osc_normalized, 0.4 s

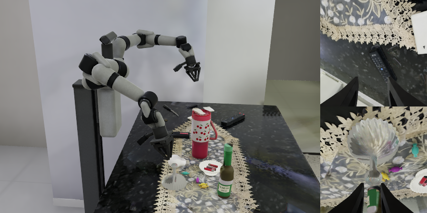R 347 -508 128, 32 -10 -94, 31 95 0, 19. L 450 169 268, 29 -25 -92, -35 87 -35, 33. Camera 438 -1755 800, -9 93 -34, 100 10 0

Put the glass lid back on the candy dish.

[0.134, -0.026, -0.104, 0.016, -0.014, 0.005, -0.03, 0.000, 0.000, 0.000, 0.000, 0.000, 0.000, 0.26]
